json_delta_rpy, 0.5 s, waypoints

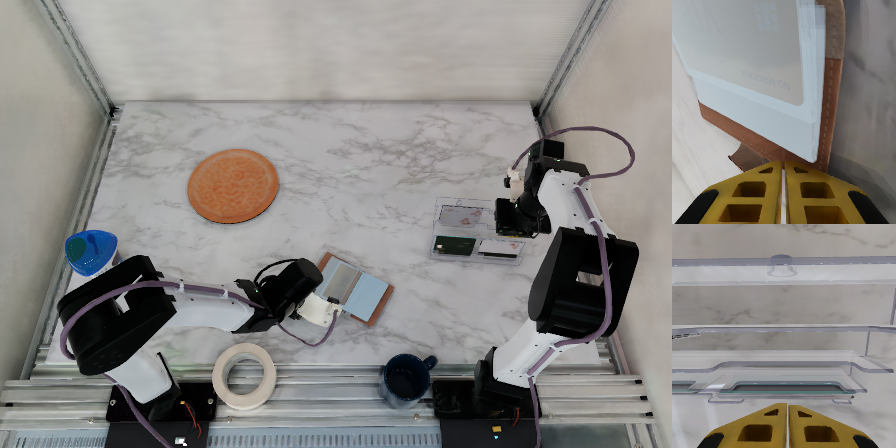R 320 -382 85, 14 0 -99, -10 -99 -1, 0. L 239 41 13, 59 -29 -75, -62 43 -65, 0. Camera -164 -6 944, 51 -2 -86, -1 -100 1

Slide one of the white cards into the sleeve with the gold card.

{"right": {"position": {"x": -9.6, "y": 2.2, "z": -7.4}, "rotation": {"roll": 0.0, "pitch": 1.5, "yaw": 0.0}}, "left": {"position": {"x": -4.4, "y": 6.8, "z": -10.6}, "rotation": {"roll": 1.9, "pitch": 2.0, "yaw": -0.4}}}
